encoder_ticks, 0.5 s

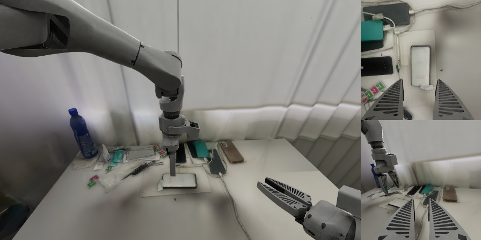R joints -157 -27 39 -142 47 8 28, 163 -253 178, 84 48 -26, 45 -88 -17, 35. L joints -48 17 124 -102 -75 56 -34, 308 41 113, 0 1 -100, -100 3 0, 81. Base. Camera -115 22 588, 85 -2 -52, -2 -100 0
257,1744,2488,434,2584,2142,2371,35,1502,2238,3460,890,1197,2686,1660,81,0,0,2048

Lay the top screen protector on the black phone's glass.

done
